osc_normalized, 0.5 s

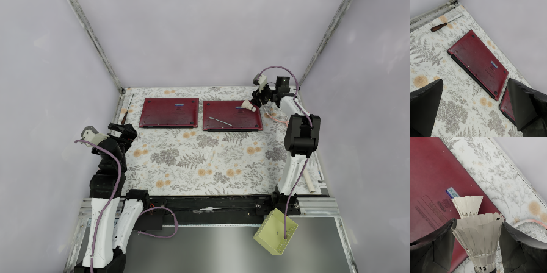R 555 -248 138, 63 60 -49, 76 -62 21, 52. L 220 344 314, 90 38 -22, 43 -66 61, 87. Camera -185 6 982, 50 2 -86, 0 -100 -2

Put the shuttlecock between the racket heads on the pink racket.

[-0.014, -0.410, -0.205, -0.004, -0.006, -0.293, -0.06, 0.000, 0.000, 0.000, 0.000, 0.000, 0.000, -1.00]
